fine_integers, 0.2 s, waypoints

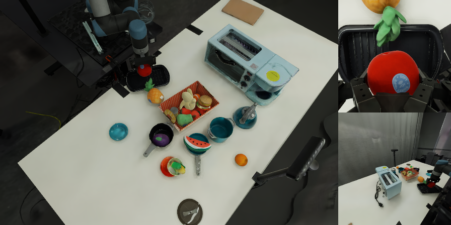R 356 -41 105, 0 0 -100, -57 -82 0, 68. Camera 963 -518 1066, -30 34 -89, 75 67 0
35585,-4060,10477,-29952,9346,60,6757

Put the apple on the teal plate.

35706,-4050,13195,-29965,9340,-28,2744
